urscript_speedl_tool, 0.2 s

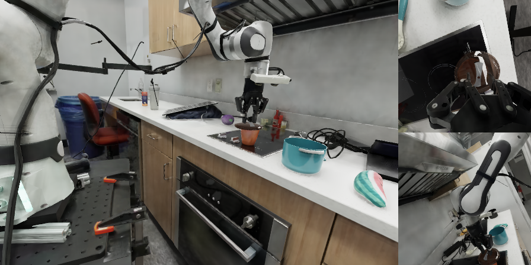R 210 132 704, 0 100 0, -96 0 -29, 42. Camera 233, 1 26 96, 100 -5 0

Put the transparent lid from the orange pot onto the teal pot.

speedl(in_tool([0.000, 0.002, 0.000, 0.00, 0.00, 0.00]), a=5)
rq_move(249)
